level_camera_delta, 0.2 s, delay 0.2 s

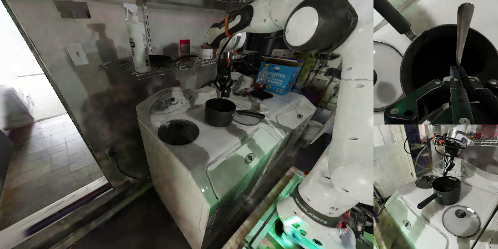R 213 315 747, 3 95 -32, -100 1 -8, 5. Camera 493, 0 58 82, 100 -1 0

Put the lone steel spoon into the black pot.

R499569504501499501495
